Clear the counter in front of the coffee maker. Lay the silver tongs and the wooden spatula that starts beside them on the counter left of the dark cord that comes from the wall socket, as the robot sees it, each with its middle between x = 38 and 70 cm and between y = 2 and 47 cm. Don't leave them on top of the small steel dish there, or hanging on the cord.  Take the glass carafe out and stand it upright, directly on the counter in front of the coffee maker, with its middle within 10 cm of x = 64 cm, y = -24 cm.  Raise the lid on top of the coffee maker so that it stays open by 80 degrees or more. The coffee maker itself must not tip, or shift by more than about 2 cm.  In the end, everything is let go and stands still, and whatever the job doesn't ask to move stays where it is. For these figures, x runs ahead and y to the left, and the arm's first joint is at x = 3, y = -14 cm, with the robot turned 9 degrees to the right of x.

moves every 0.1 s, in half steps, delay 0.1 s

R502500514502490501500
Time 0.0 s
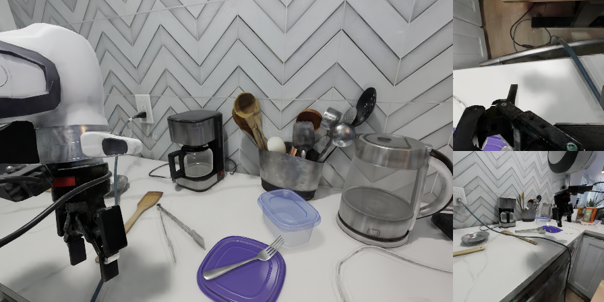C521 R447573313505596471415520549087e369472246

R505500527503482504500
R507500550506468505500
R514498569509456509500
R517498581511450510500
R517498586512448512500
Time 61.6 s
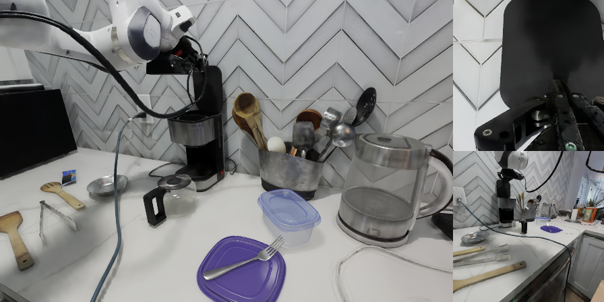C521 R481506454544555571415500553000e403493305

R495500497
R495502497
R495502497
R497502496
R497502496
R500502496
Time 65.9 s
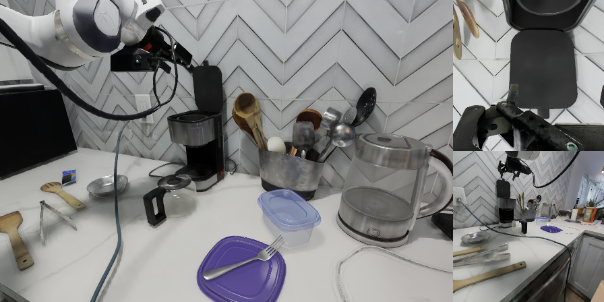C521 R467504432543556571415500552087e390476282

R505498504
R502500505
R499500506
R499502506
R500502504
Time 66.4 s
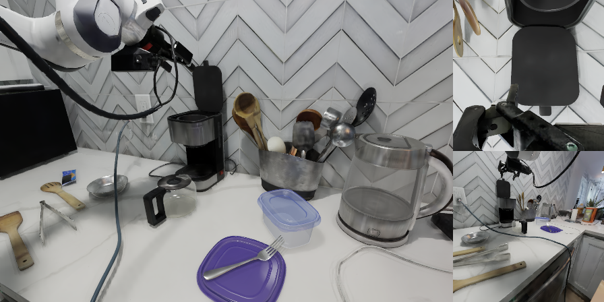C521 R468504432544555571415500552087e390476282

R503502504
R503500504
R503500504
hold
R501498503
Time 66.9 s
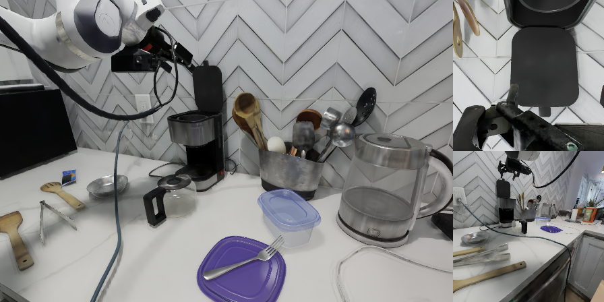C521 R467504432544555571415500552087e390476282

R501498503
R501496503
R501496503
hold
hold
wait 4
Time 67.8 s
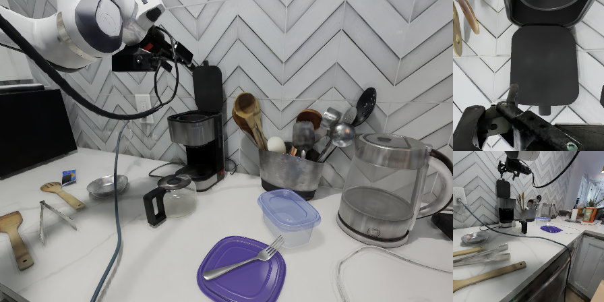C521 R468504432544555571415500552087e391476283

hold
hold
hold
hold
hold
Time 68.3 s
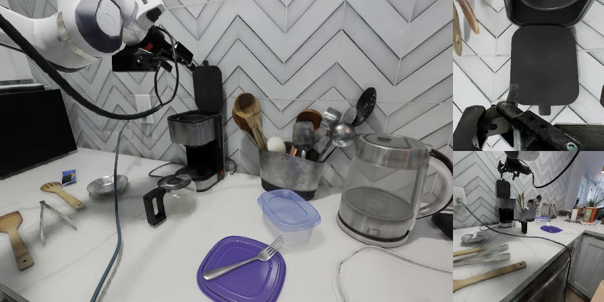C521 R468504432544555571415500552087e391477283

hold
hold
hold
hold
hold
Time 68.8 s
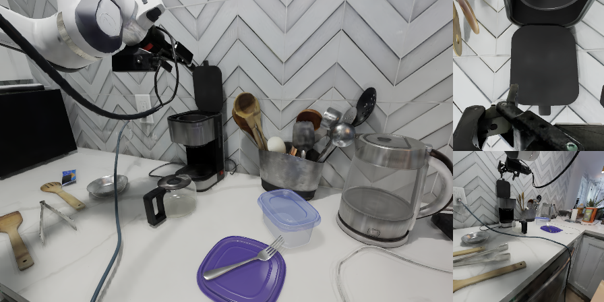C521 R468504432544555571415500552087e391477283

done
